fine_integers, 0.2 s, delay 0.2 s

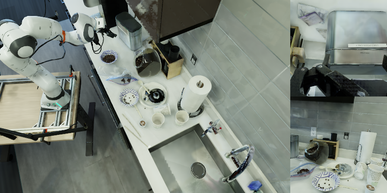R 443 397 245, 55 38 -74, -56 83 0, 88. Camera 625 -707 1307, 2 46 -89, 100 -6 0
44324,39737,24454,-7127,23171,2796,8840

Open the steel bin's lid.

46274,43979,22215,-7130,23206,2786,3460
